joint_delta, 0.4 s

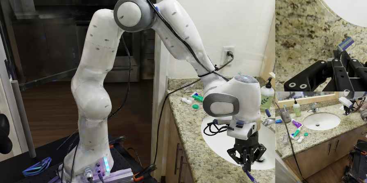R joints -12 17 -34 -132 8 156 70, 389 -424 48, 6 -18 -98, 85 -51 14, 12. Camera -323 -759 733, 50 72 -48, 82 -57 0

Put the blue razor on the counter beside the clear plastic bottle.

R488534519504532529482488
